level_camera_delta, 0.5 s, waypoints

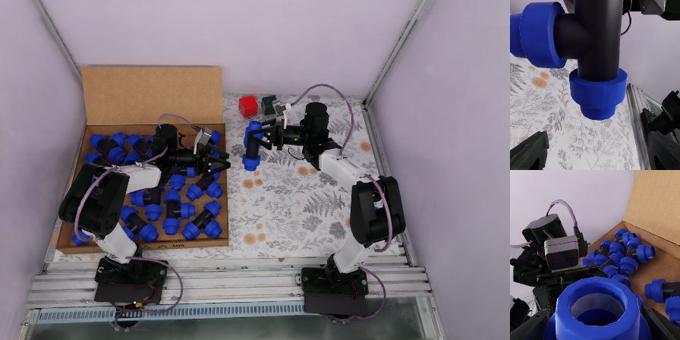R 49 723 543, -98 13 16, 21 55 81, 56. L -32 796 486, 99 11 5, 10 -56 -82, 63. Camera 989, 6 87 50, 100 -7 0

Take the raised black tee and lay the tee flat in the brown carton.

R494482490505495504484 L500487495506502497499
